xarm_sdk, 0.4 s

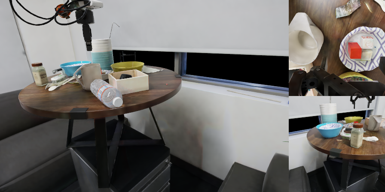R 557 56 153, -1 -1 -100, 61 79 -1, 88. Camera 75 -612 221, 74 56 -37, 59 -81 -4
arm.set_servo_cartesian([557.1, 56.3, 152.6, -179.4, -0.3, 142.2])
arm.set_gripper_position(850)

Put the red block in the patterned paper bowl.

arm.set_servo_cartesian([558.1, 56.6, 153.4, -179.9, 0.2, 142.0])
